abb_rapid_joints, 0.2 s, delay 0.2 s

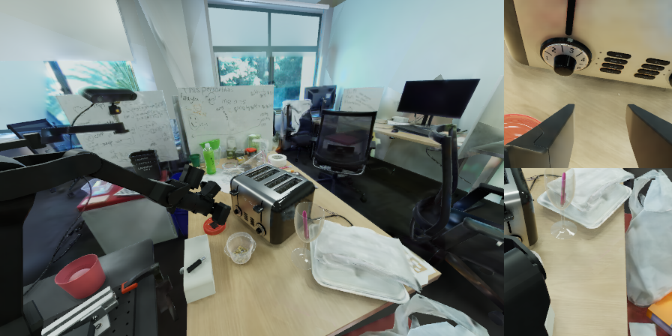R joints 30 112 62 5 17 4, 444 201 110, 73 9 -68, 26 -95 15, 29. Camera 297 -275 523, 45 78 -44, 86 -51 -4
MoveAbsJ [30.3,112.3,61.6,5.5,17.1,4.2], vmax, fine, tool0;
g_MoveTo 29.4;

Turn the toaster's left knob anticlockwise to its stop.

MoveAbsJ [36.1,125.5,72.8,13.3,23.8,6.8], vmax, fine, tool0;
g_MoveTo 29.6;
